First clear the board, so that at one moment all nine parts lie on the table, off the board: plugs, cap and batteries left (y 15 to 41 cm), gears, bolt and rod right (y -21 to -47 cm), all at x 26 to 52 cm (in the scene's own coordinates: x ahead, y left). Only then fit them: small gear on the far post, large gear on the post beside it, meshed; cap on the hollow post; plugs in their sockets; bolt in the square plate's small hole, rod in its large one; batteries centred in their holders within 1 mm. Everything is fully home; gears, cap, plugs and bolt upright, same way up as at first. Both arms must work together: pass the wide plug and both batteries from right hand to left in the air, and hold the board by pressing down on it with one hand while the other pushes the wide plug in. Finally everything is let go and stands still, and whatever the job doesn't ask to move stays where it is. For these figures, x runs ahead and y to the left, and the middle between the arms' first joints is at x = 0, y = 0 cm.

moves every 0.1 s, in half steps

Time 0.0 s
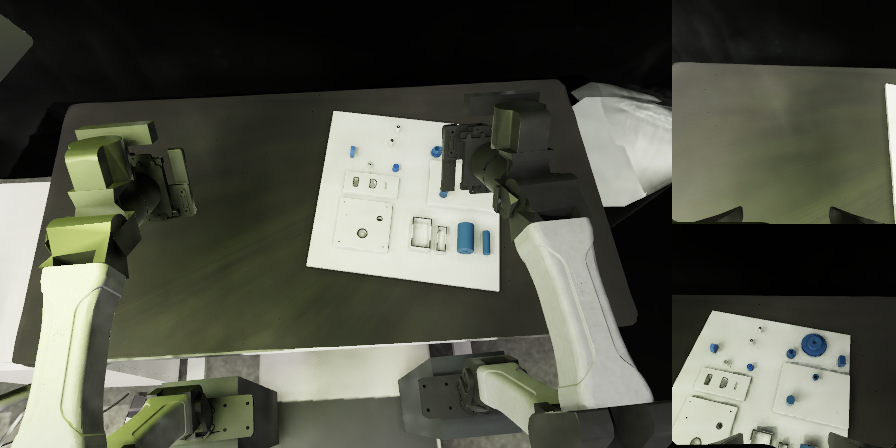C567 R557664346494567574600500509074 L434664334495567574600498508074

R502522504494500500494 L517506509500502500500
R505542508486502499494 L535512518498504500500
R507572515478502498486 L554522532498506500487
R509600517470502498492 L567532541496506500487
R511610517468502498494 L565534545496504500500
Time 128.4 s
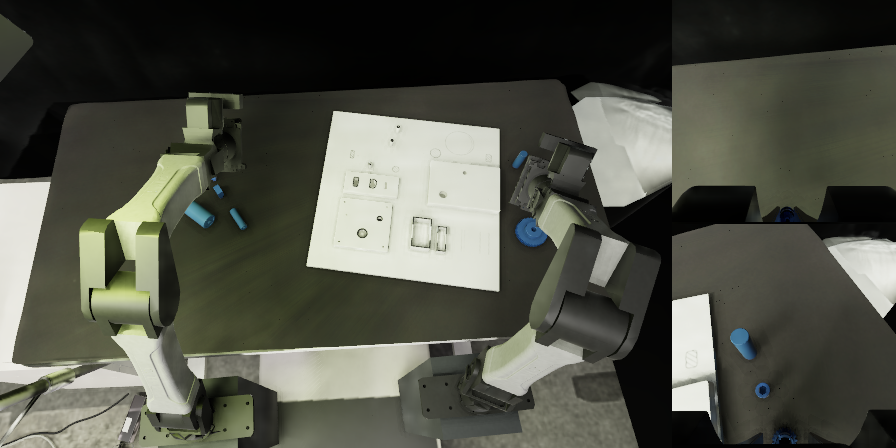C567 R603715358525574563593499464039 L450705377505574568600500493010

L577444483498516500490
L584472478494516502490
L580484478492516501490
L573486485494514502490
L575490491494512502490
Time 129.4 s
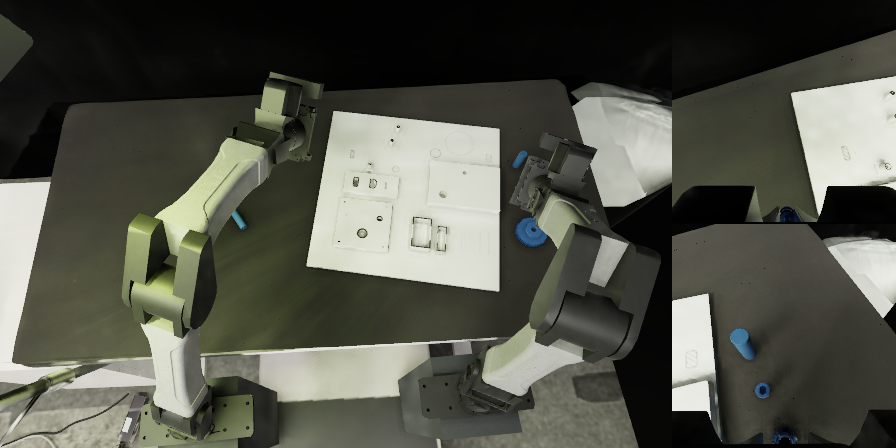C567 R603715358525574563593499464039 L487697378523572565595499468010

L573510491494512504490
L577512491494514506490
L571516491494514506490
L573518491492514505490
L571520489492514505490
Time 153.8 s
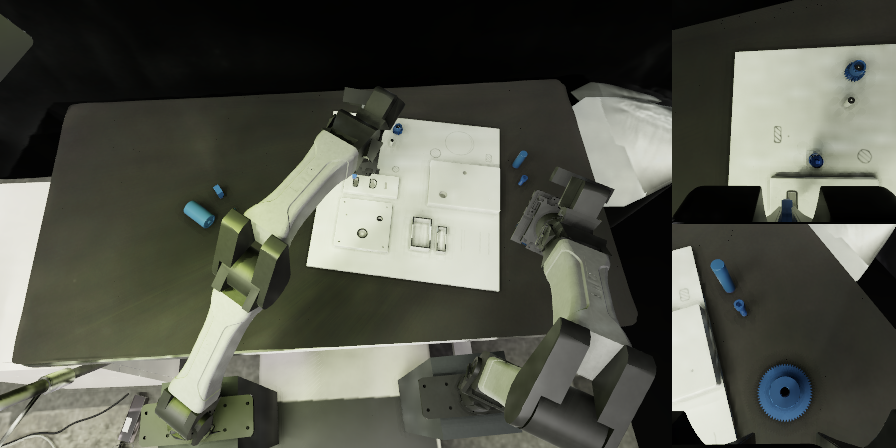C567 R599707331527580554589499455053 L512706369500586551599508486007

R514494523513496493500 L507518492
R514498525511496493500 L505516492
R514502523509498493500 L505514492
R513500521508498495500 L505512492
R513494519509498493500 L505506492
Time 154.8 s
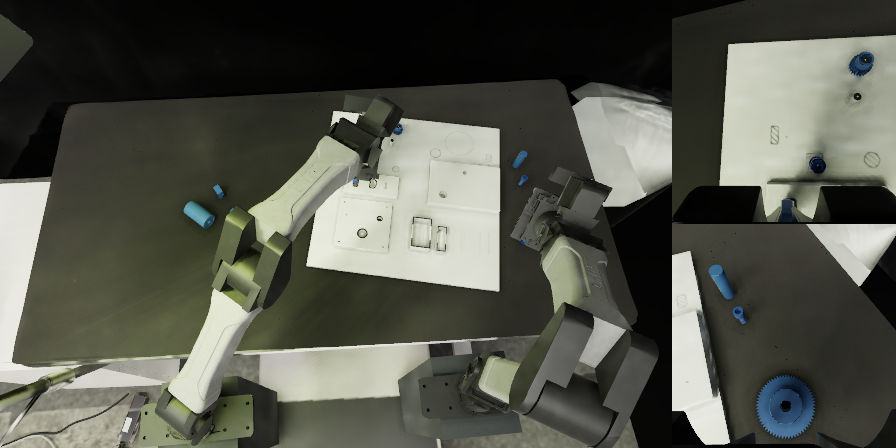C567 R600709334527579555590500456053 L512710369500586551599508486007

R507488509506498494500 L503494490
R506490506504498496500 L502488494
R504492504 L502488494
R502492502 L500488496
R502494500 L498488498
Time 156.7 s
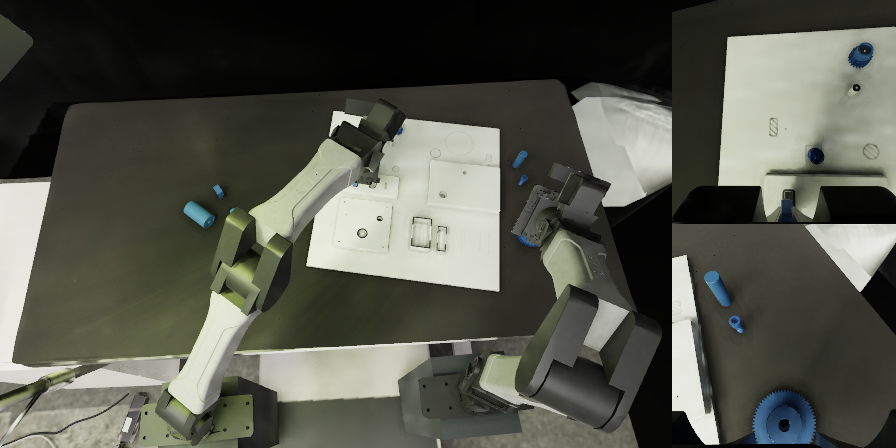C567 R602712338528578557590499457053 L512711367499586550599509486007

R509512521 L504506506
R507516517 L504506506
R505518514 L504506506
R503518510 L504506506
R502516506 L504506506
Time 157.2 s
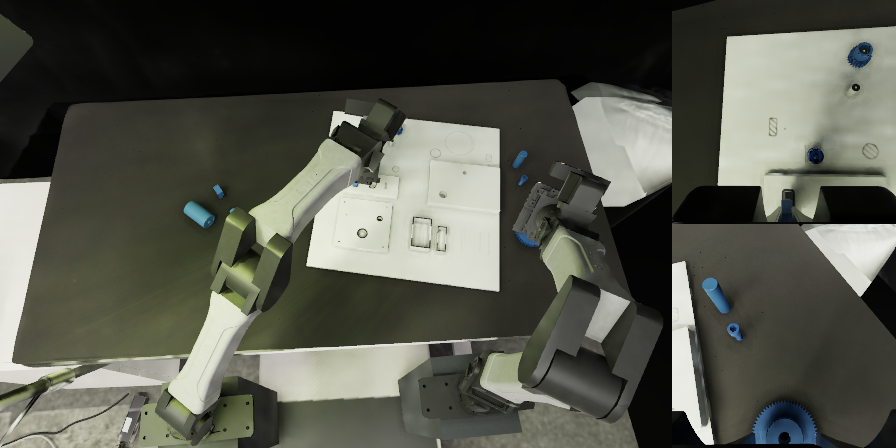C567 R603713340529576558590499457053 L512711367499586550599509486007

R500516504 L504506506
R498516502 L504506506
R498516500 L504506504
R498514498 L502510502
R498508498 L500512500
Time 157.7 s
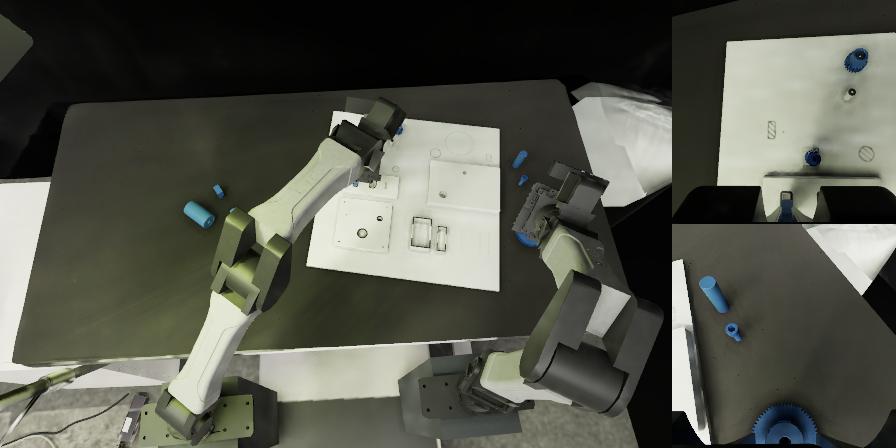C567 R604714340529576558590499457053 L513710368500586551599508486007

R498506498 L500512500
R498504498 L500510500
R496504498 L500506500
R496504498
R496504498
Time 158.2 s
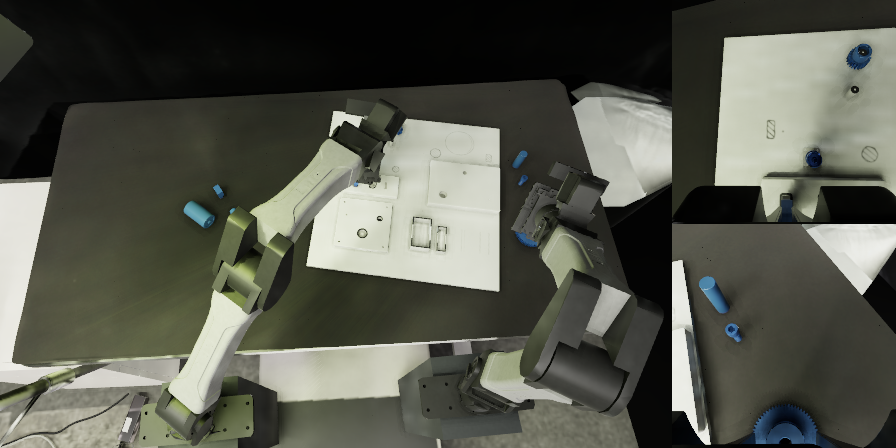C567 R603714340529576558590499457053 L513711368500586551599508486007

R498504498
hold
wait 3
L502500502
L506500506502502498493
L508502507
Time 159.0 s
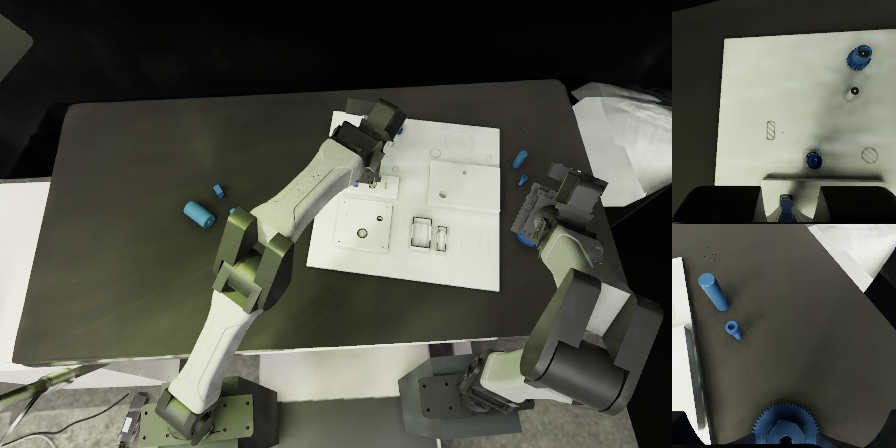C567 R603715340529577557590499457053 L513711368500586551599508486007

L510502505502502496493
L512502505
L512502503500502494493
L512502503
L510502503
L510500503
L510502503
L510500503
L510500503
L510500503
L510500503
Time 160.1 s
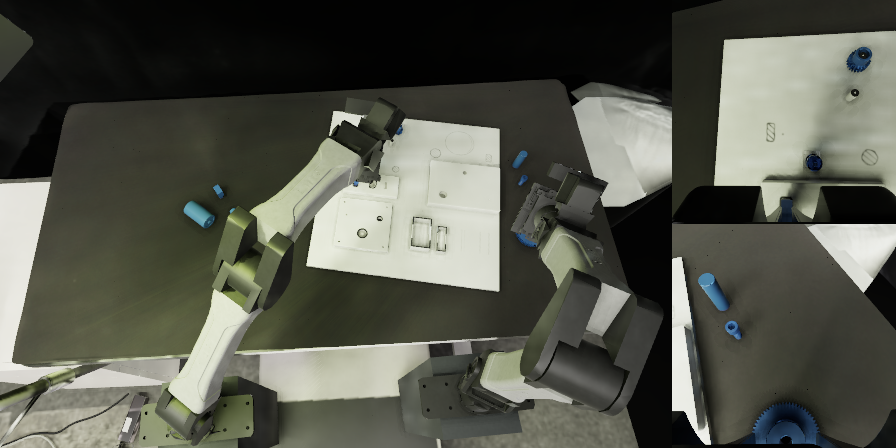C567 R603715340529577557590499457053 L513712368500586551599508486007

L510500503
L508500503
L508500503
L506502502
L504504504502500500493
L502508502
L498512502502500502493
L496514502504498498493
L492518499507498492493
L490516499509498487493
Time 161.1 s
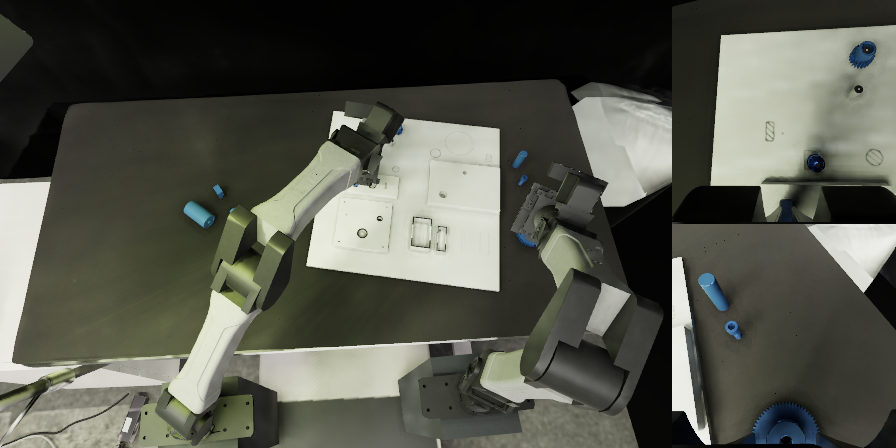C567 R603715340529577557590499457053 L513714368502586552599506486007

L490506499509498481493
L492504499507498486493
L492504497503498492493
L492506497
L490506497
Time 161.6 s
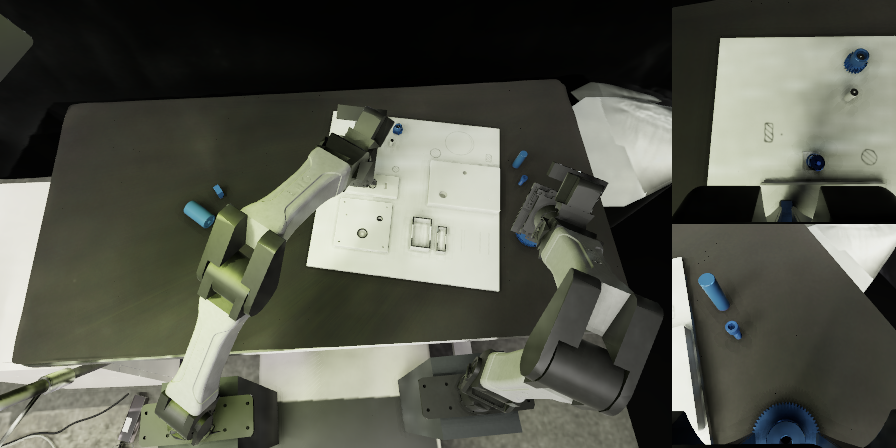C567 R603715340529577557590499457053 L513714368508584554599500485007

L490504497
L490506497
L490506497
L490506497
R500498500502498500460 L490504497502496500517
R500498500502498500460 L490506497502496500517
R500498500500498500461 L490504497502496500517
R498500500500498500471 L480506493498494506500
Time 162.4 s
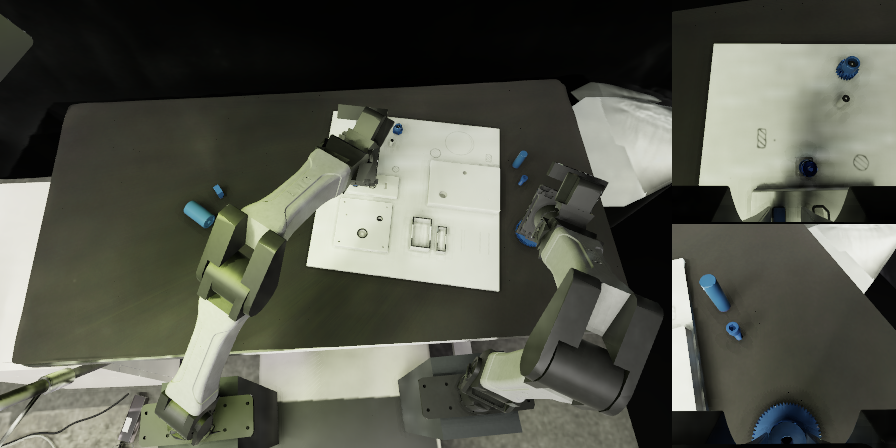C567 R603714340528577558590499457030 L514714369511582556599497485025

R498500500500498498471 L477506490495494508500
R498500500500500500471 L477506488495494508500
L481506489495496508500
R500480498 L487482489495500508500
R500460498 L491458489493502508500
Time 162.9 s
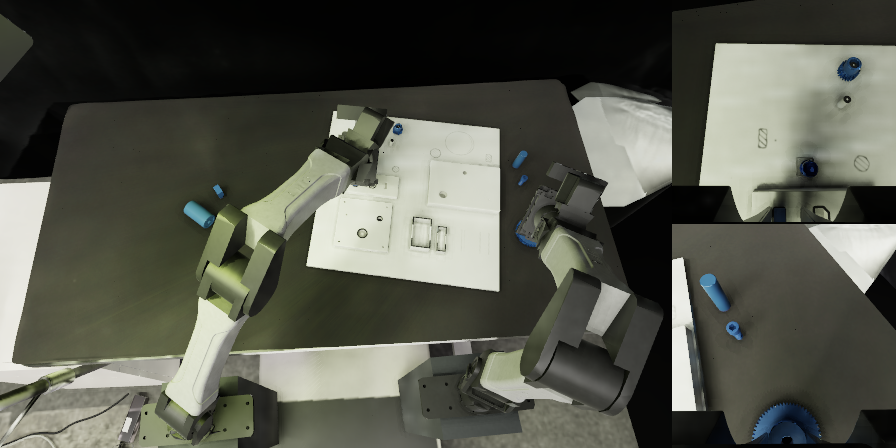C567 R603714340528577558590499457030 L514714369510582556599497486025

R494422502 L479420484495500508500
R489386509 L473386486500496506500
R468392532502492498490 L448400474504486504500
R443424540500486500490 L426412463508476505500
R425470535494482504490 L417428458512470503500
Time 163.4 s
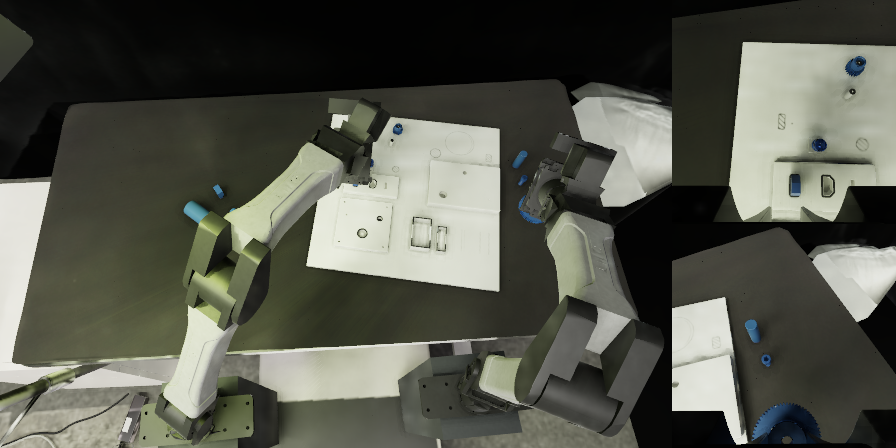C567 R600698346527573563593499462030 L510705365506584554599499489025

R424496527490484505490 L410444464516466503507
R431500533490486503490 L414456472520464501507
R435494544494488502490 L416462474520464501505
R434486551496488500490 L419458478522464500500
R434484553498488500490 L419454482526464500500
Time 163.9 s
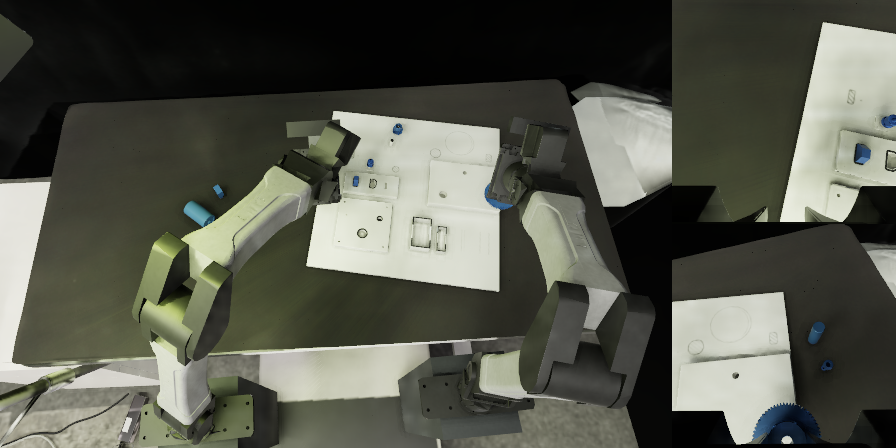C567 R582698355514576563598499479030 L491702353490582557599504512032

R436486554498488500490 L419454482526464500500
R436490552498488500490 L419458480526462500500
R436492550498488500490 L419464480524462500500
R434492549498486500490 L417468476524464502500
R432494551498486500490 L416472474522464502500
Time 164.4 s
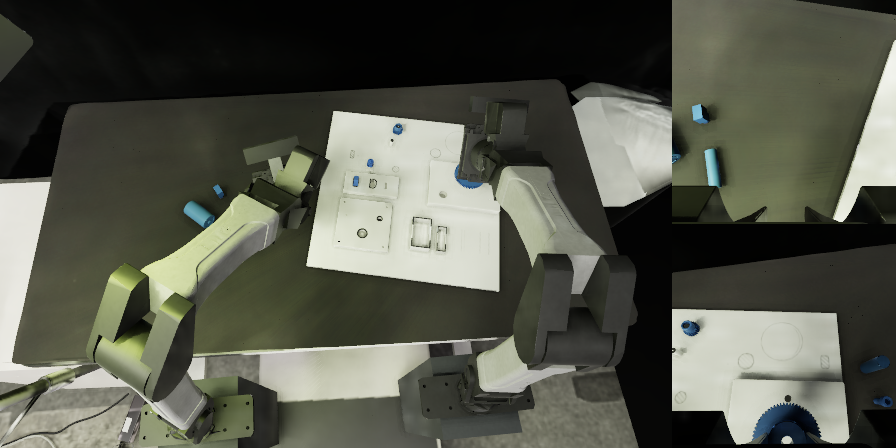C567 R569697365507576564600499490030 L476701346477577560595504531032

R432494553498486500490 L416474474522464502500
R432496551498486500490 L415474476522464502500
R432498551498484500490 L431480485522468502500
R430500551498484500490 L444484494520474501500
R430500551498482500490 L460486501518480501500
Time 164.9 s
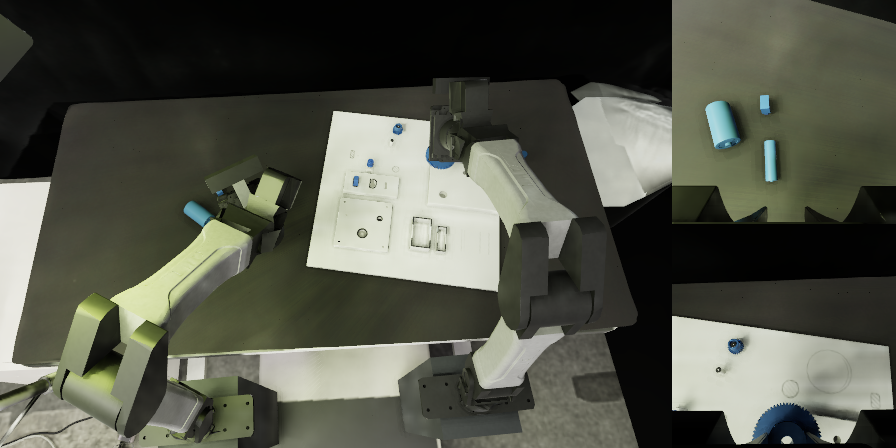C567 R554697377498576565600499504030 L461703338463572559586503551032

R426502551496482500490 L467490508514486501500
R426502551496480498490 L471492510514488501500
R427502547496480498490 L475494514512492501500
R431504543496480500490 L481498517512494501500
R439508536496482500490 L485498519510496501500
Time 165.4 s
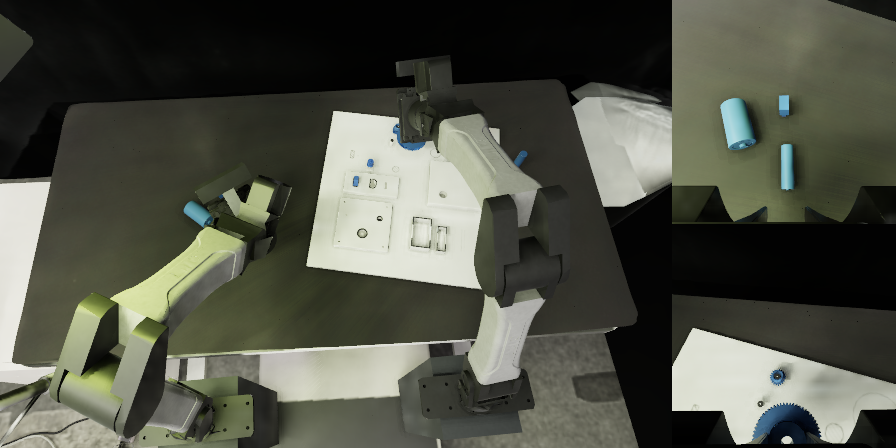C567 R541698387491575565599499515030 L456707337459570559583502556032

R448508530496484500490 L489498519510498501500
R463508517494488498490 L491496517508500501500
R471516510494490498490 L491502515
R479522507494494498490 L493506516
R484526505496494500490 L493508516
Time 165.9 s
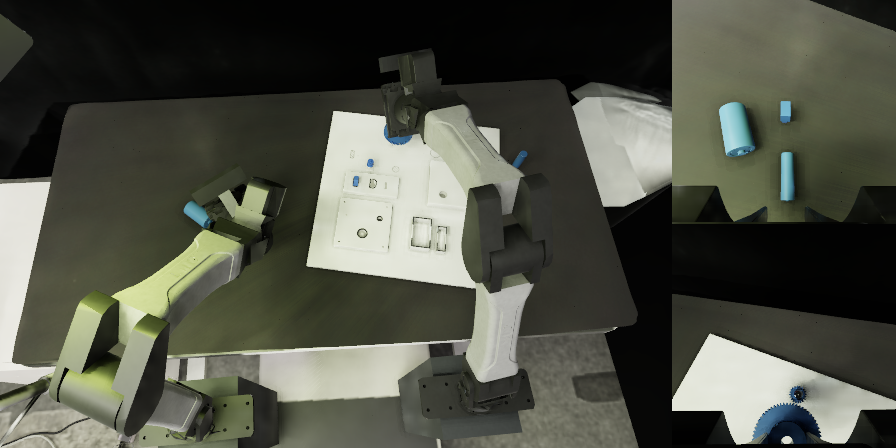C567 R534700392486576563597499523030 L455708340459568561582498557032

R486520505 L495506514
R488516505 L495504510
R490516505 L497502510
R490520505 L497504508
R490528503 L495506508
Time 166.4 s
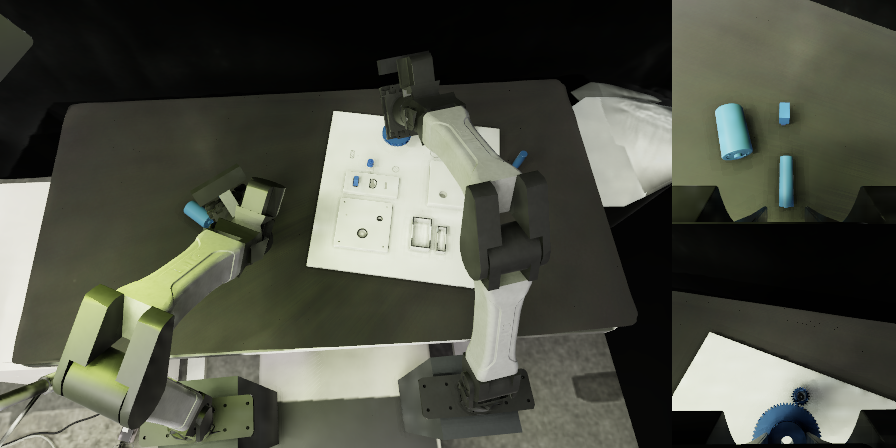C567 R534702392485576563597499524030 L454710341459567561582498558032

R492532501 L495506508
R492528501 L498502506
R492522499 L500500506
R492516499 L500498504
R492514499 L500498504
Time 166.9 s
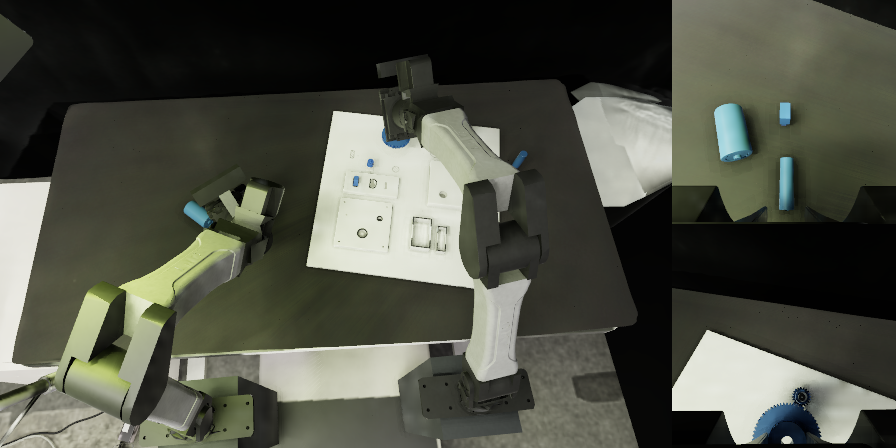C567 R534704392485576563597499524030 L454711341458567561582498558032

R492514499
R492514499
R492514497 L500498504
R494512498 L500496504
R496506498 L502494504
